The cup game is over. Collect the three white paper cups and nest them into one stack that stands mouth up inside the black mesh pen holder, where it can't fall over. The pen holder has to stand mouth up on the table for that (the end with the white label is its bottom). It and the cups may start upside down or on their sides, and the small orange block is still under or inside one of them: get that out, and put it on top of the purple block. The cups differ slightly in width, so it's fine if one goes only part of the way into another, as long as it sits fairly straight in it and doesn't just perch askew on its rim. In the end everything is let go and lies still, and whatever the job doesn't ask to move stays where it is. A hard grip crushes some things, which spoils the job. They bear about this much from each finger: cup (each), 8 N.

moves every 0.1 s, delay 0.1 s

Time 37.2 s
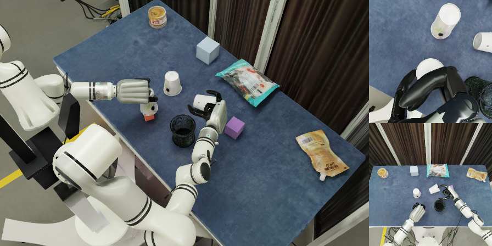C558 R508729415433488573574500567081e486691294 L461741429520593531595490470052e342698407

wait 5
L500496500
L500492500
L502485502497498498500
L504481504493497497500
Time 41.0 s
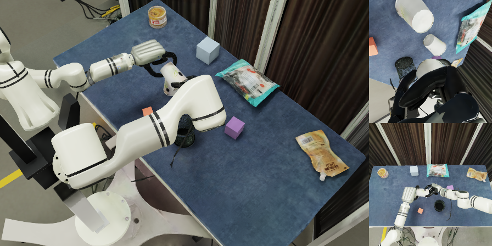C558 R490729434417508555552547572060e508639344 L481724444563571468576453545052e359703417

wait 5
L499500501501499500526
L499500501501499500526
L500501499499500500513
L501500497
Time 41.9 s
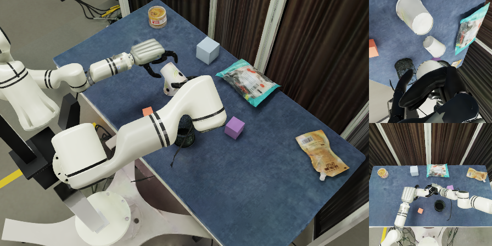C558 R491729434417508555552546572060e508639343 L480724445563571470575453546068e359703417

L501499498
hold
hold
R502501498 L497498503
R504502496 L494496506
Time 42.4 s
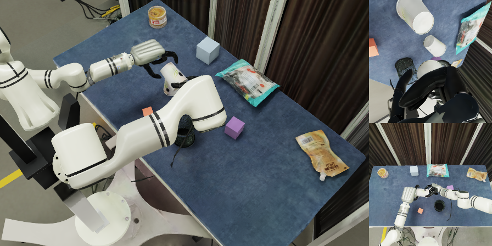C558 R491730434417508555552546572060e508639343 L480724444563571469576453545069e359702418

R506502494498500497500 L489497515501500504500e494485531
R506501494497499495500 L486499522501499508500e495478544
R505498493491497486500 L495511523503499518500
R504495490485496477500 L506521519503499525500
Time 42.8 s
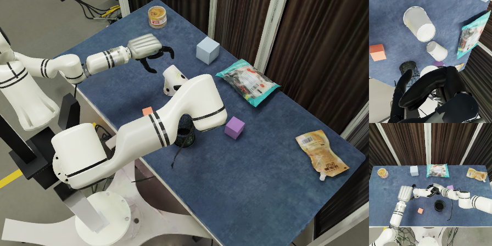C558 R493731431417517554554546570060e506635345 L477724451556578471580460545069e360696429

R506491489480491472500 L514526513502499528500
R508492485476486470500 L516529513503498530500
R511488488482481477500 L513525509503498523500
R505492490489486489500 L507511503501499509500
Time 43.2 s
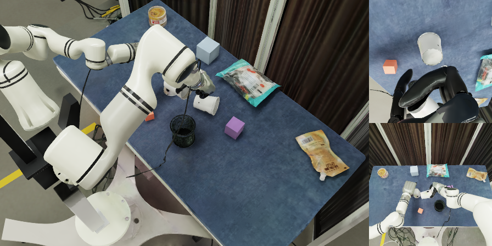C558 R496728426425560527558542569059e492618358 L481736457521595476589492545069e382687445

R505493487490481492500 L503513503500499507500
R504493484497467496500 L502513503500499506500
R502492488505467504500 L501509500
R503495493506481504500 L500504499
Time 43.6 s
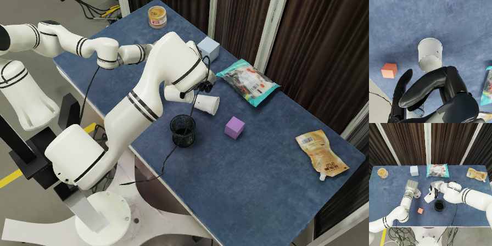C558 R498726419430570489531544584059e498620351 L483740458512597477589500546069e390684446

R499493495512481506500 L500502499
R497496491515473506500
R501496492513482506500 Le497505497
R498493493520482503500 Le497505497
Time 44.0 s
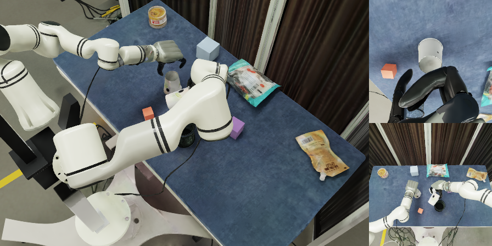C558 R499725415433570475497531595059e511636332 L483741458512597477589500546069e390685445

R497494489528475499500
R495496485530480492500
R494493486532485485500
R494495486528490475500
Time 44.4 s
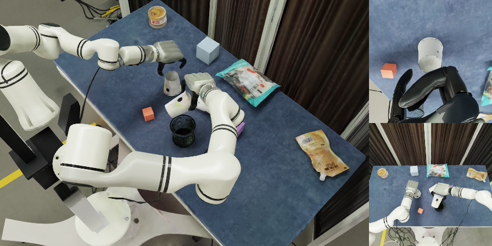C558 R498724409450585485465497594059e511658309 L483741458512597477589500546069e390686445

R495496487524496470500
R495496489520499464500
R496497490516503462500
R495497491512503461500e515468501
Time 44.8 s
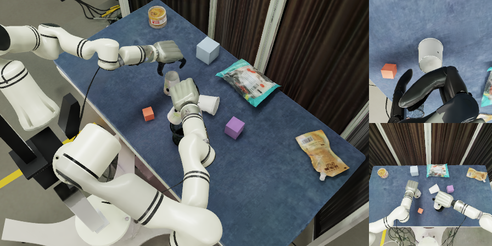C558 R496723404496599512454487588059e500670289 L483741458512597477589500546069e390686444

R495497491509504462500e513487514
R500506488504508473500e504506512
R500511488501507483500
R499506497501503494500
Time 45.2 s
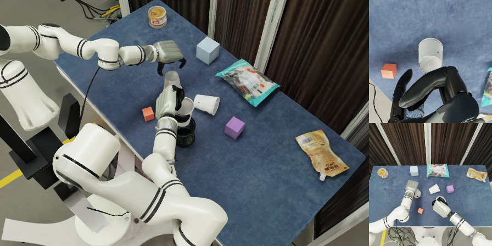C558 R494723401541588523453500588059e502667289 L483741458512597477589500546069e390686444

R499504499
R501502499
hold
hold
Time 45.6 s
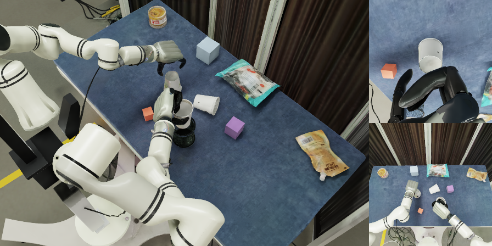C558 R494724400544587522454500589059e501670290 L483741458512597477589500546069e390686444

hold
R501504500 L500503501
R500508499 L499506501
R500515498 L499512500
R499520498 L500518499
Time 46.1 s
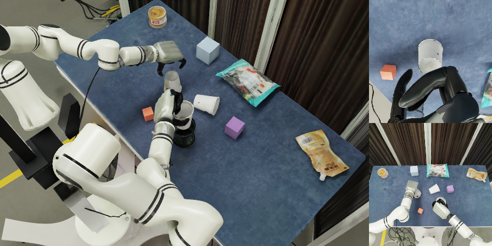C558 R494727400544587522455500589059e500672290 L483743458512597477589500546069e390687444

R500523499 L500520499
R499524500 L499520499
R500522500 L499515499
R500520501 L500510499
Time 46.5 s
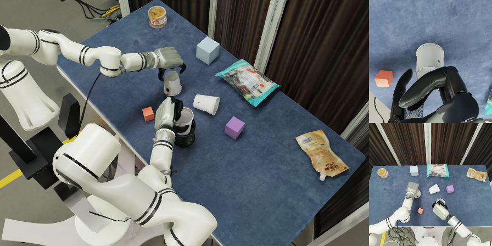C558 R494736399544587522455500589059e497677290 L483750458512597477589500546069e389689442

R501515501 L501504499
R500512502 Le501494505
R500507502 Le502493507
R500504501
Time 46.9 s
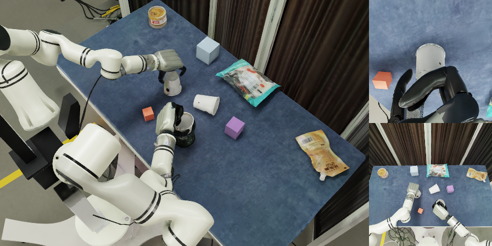C558 R494743400544587522455500589059e496680292 L483752458512596476589500546069e389689441

R500501501500500499530 L500499501501501500476
R500500501500500499530 L500499500501501499476
R499500501500500500515 L499500500500500499490
R500500500500500500505
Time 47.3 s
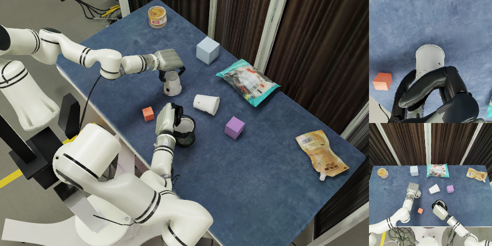C558 R494743400545586522454501589079e496680293 L483752458512597477589499546050e389689442

hold
hold
hold
L500495501
L500490501
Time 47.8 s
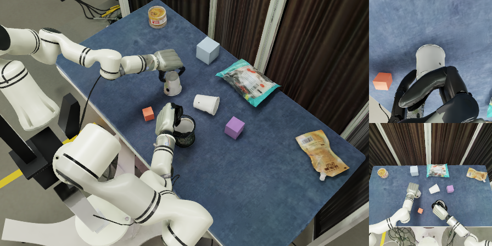C558 R494743400545586522454501589080e496680293 L483752458512597477589500546050e389688442

L500480501
L501471500
L502475500
L502484500
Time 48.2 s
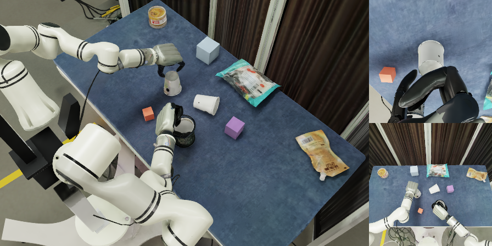C558 R494743400545586522454501589080e496680293 L482744458512597477589500546050e389685445

L501493500
L501497500
hold
hold
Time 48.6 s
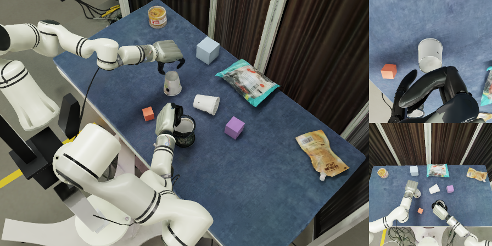C558 R494743400545586522454501589081e496680293 L483741458512597477589499546050e390684446

hold
R500494501 L500499499500500500525
R500488501 L500500500500500500525
R505481505500503506500 L500500500500500500512
R511478509499506512500 L500500500500500500505
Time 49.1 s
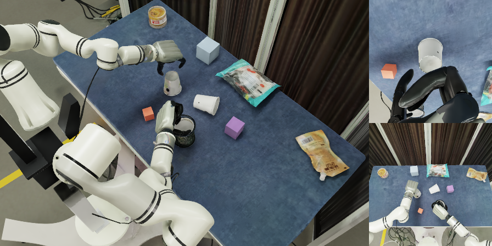C558 R494740400544587522455500589081e497679293 L483741458512597477589499546066e390684446

R521484520500513522500
R527492528499518531500
R531499532499521536500 Le499505496
R531504534499523537500 Le498506495
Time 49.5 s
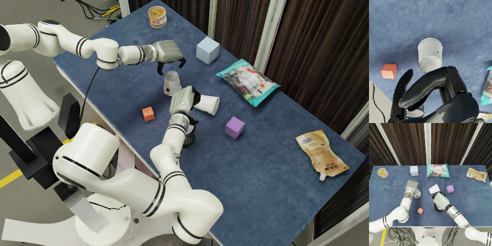C558 R504735409515598515477489597081e502674299 L483741458512597477589499546067e390684446

R530511534498523537500
R526515535498522537500
R523520534498521536500
R519522534499520534500
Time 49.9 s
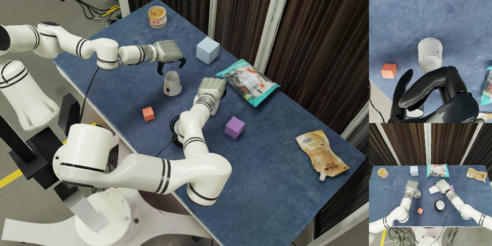C558 R517740423466593516517490598081e508669317 L483741458513597477589499546067e390685445

R512521525500515525500
R507519517500510517500
R501515508499504509500e496499519
R500509503e497501509
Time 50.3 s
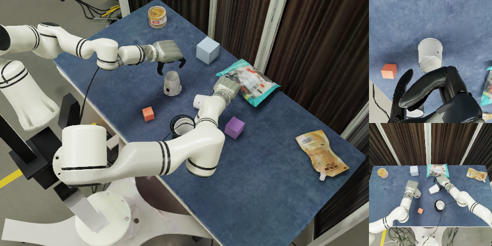C558 R522748432441577525539500592081e507667331 L483741458512597477589499546067e389685445

R498505501
R498502501
hold
hold
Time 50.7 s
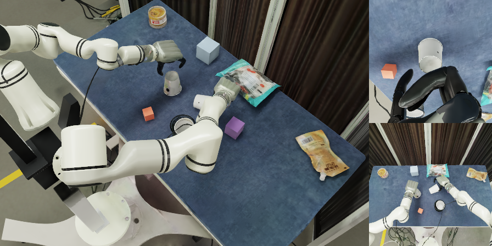C558 R522750432441577525539501592081e506668333 L483741458512597477589499546067e389685445

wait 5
R500503500
R501506500
R501512499
R502518498
R501520498
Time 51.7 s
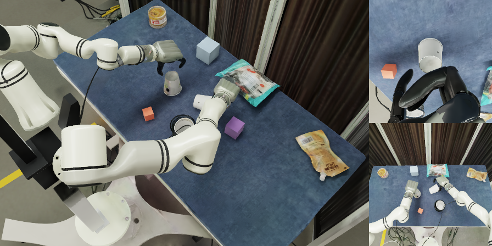C558 R522754433441577524538500592081e505671334 L483741458512597477589499546067e389686445

R502519498
R502514498
R501510499
R500505499501500500472
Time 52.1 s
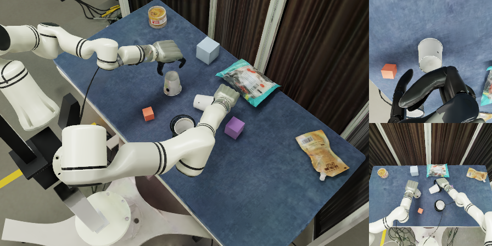C558 R523760432441577524538500592081e501676335 L483741458512597477589499546067e389686445

R500502499501500500472
R501500499500500501489
hold
hold
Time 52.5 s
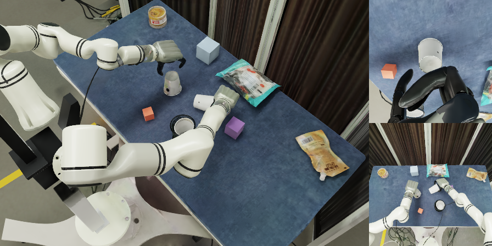C558 R523761432440576524538500593057e500678335 L483741458512597477589499546067e389686445

hold
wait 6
R500495500
R500489500
R497476497500498495500
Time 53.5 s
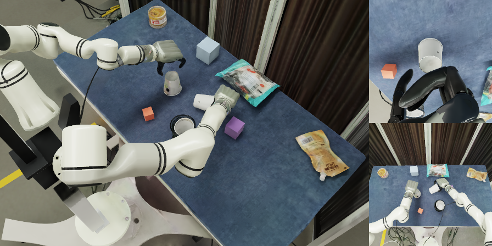C558 R523760432440576525538500593057e502676334 L483741458512597477589499546067e389686445

R494465494500496490500
R488457485501491480500
R484453478502488472500
R478451475502485466500
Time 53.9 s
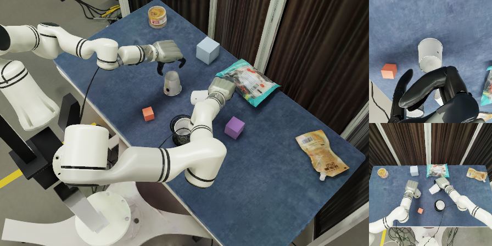C558 R518745427455587520527493596057e507670324 L483741458512597477589499546067e389686445

R478450473502484462500e508483473
R476459471503483462500e504488477
R477467470502483461500
R475479470502483462500
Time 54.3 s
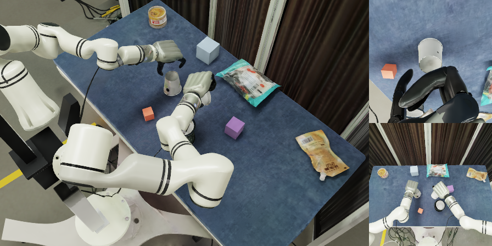C558 R509726416504599517495483599057e509666312 L483741458512597477589499546067e389686445

R474486472503483463500
R475496472502484465500
R475500474502484466500
R482504481502488475500
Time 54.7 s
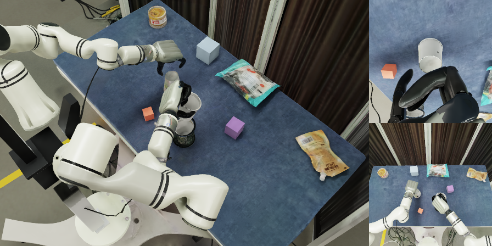C558 R499722404549583526464492593057e506671303 L483741458512597477589499546067e389686445

R487506487501492484500
R495505494501496491500
R498505498501498497500
hold
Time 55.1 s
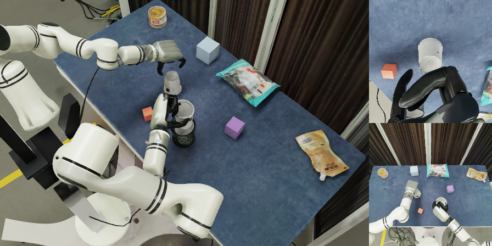C558 R494724400562571532454500589057e503674300 L483741458512597477589499546067e389686445

hold
hold
hold
R499504500500500501500 L500503500
R499508499499501501500 L500506500
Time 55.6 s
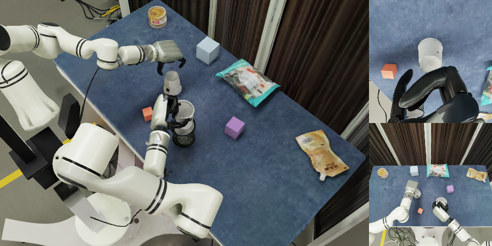C558 R494725400562571533454500589057e503674300 L483741458513597477589499546068e389686445

R499515499 L499514500
R499520499499500501500 L499519500
R500523499 L499521499
R500523500 L499521500
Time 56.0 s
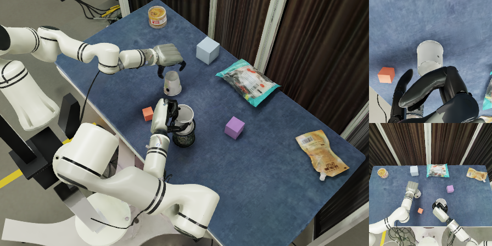C558 R494732399562572532454500589057e501678301 L483746458513597477589499546068e389688443

R500522500 L499516500
R500519501 L499511500
R501515501 L500505500500501501474
R500513501 L499502500500500501474e504494505
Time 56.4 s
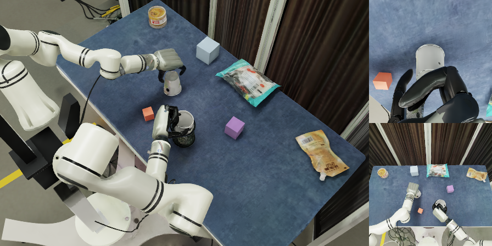C558 R494740399562572531454500589057e499682303 L483752458512597477589500546063e389690441

R500508501 L500500500500500500489e504493506
R500504501
R500501501500500500532
R500500500500500500532
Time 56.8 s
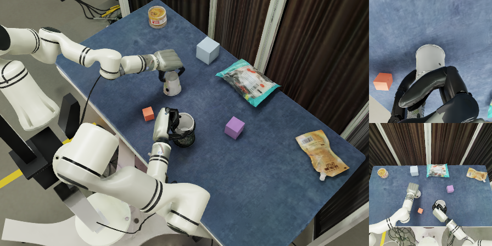C558 R494743400562572531454500589062e497684304 L482752458512597477589500546047e389688442

R500500500500500500515
hold
hold
hold
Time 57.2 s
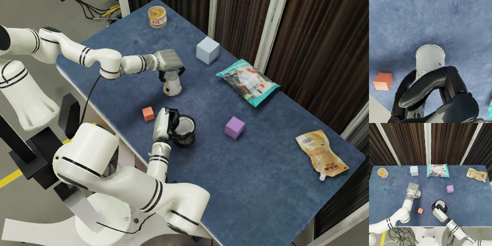C558 R494743400562572531454500589080e498684304 L482752458512597477589500545047e389688443

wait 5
R500495500 L500494500
R500490500 L500489500
R504484501501500505500 L500480499496497497500
R507480502501500509500 L500475498492494495500
R515485503502501518500 L498479496484487489500
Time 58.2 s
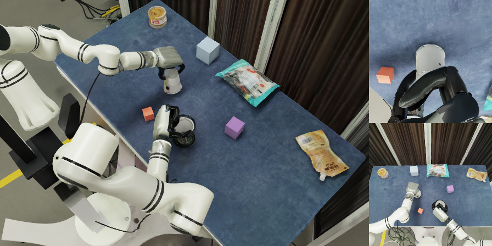C558 R495739400558575532454497589080e500680303 L483747457515595473588500547047e388687444

R520494505504502528500 L496485493477482484500
R525497509504502532500 L494489490473479481500
R524497512504501534500 L495488488471478480500
R520497519504501535500 L495488488470478480500
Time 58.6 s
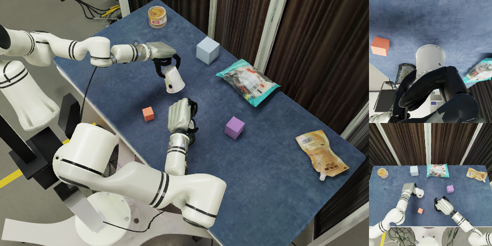C558 R502736402519591536464472589080e506671305 L482740453546575452572500569047e380692440

R515498524504502535500 L495487489470478479500
R507498533505502536500e501503522 L496487488470477479500e478514478
R501500539505502536500 L496488488470477480500e480511478
R493500546505501536500 L494489487472479481500
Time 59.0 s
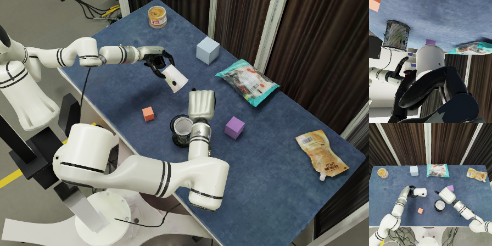C558 R506735414468584543490452587080e508668314 L481734448581530449548517586047e371699430

R489500550505501536500 L495488487471479480500
R487500548504501532500 L497489488473480481500e484505482
R487501545503501527500 L496491490477483484500e486500492
R491500530502501517500 L496495492486490490500
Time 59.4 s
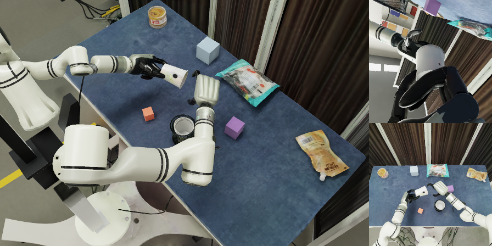C558 R501735434431553549519448583080e504675329 L479729444596487474529543585047e365703420

R495501517501501508500 L497497496493494495500
R500500507500501504500 L500498499497497497500e498499503
R500500503 Le499498505
hold
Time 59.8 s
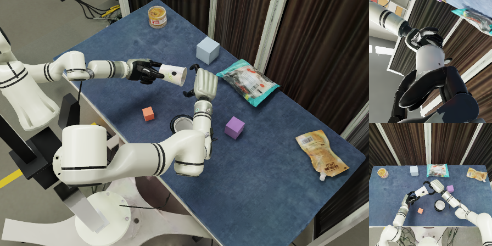C558 R499735440425543550526450583080e500679336 L478727442596478483526550583047e363703419

hold
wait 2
R499497500500501499500
R498493500
R493488498500501500500
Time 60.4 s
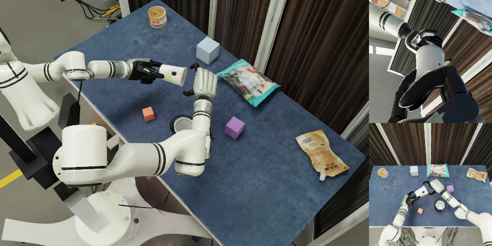C558 R499734440426544550526450582081e500678335 L478727442596478483526550583047e362703419

R490486495
R487484494
R488484494
R491488496
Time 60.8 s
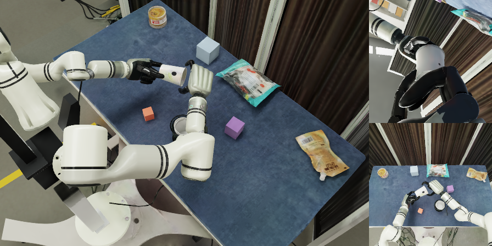C558 R494728439427545551526450582081e504674331 L478727442596478483526549583047e362703419

R494493497
R497498498500501500471
R499500499500501500471
R500500499500500501488
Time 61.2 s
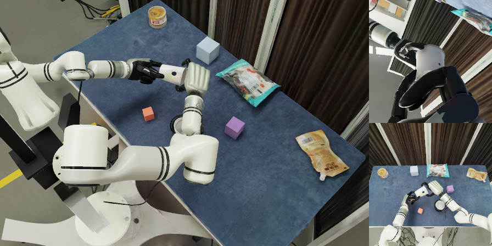C558 R492726438427545551527450582063e505673329 L478727442596478483526549583047e362703419

hold
hold
hold
hold
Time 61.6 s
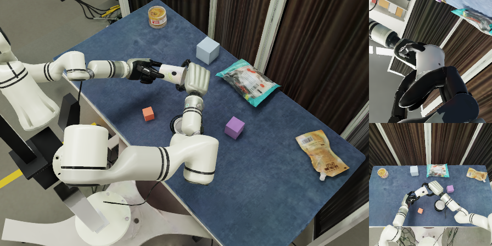C558 R492726438426544551527450582055e505673328 L478727442596478483526549583047e362703419

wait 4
L500500500500500500531
L500500500500500500531
L500500500500500500515
hold
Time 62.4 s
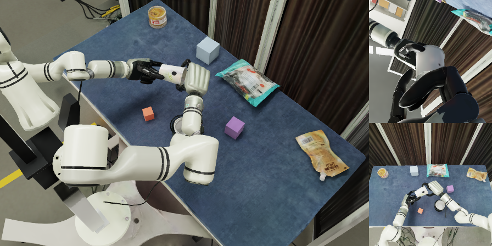C558 R492725438426544551527450582055e505673328 L478727442596478483526549583068e362703419

hold
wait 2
R503500499 L494500502
R506500498 L489499503
R507500493499500493500 L476497513504501502500e476483521
